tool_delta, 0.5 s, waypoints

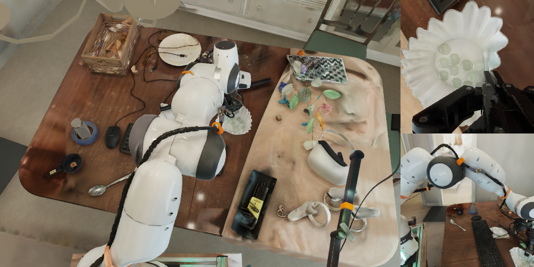R 128 1034 629, 12 98 -16, -61 20 77, 3. Camera 1130, 1 89 45, 100 -1 0

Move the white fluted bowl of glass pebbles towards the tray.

R496502554499498500497
